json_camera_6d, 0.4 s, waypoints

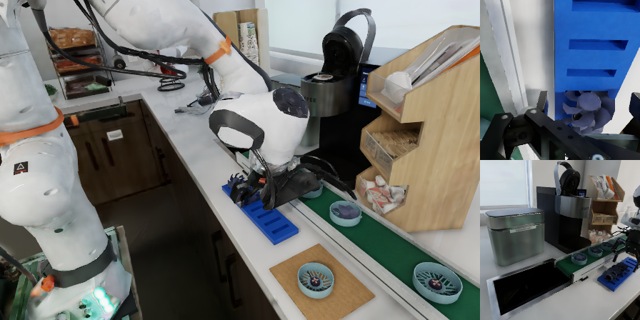R 37 103 757, -14 59 79, -87 31 -39, 80. Camera 488, -10 -87 -48
{"arm": {"position": [0.037, 0.103, 0.757], "rotation": [0.473, 0.746, -0.469, -0.870, 0.309, -0.385], "gripper": 0.080}}

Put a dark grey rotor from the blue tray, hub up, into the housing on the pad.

{"arm": {"position": [0.036, 0.103, 0.757], "rotation": [0.472, 0.746, -0.469, -0.870, 0.309, -0.385], "gripper": 0.040}}
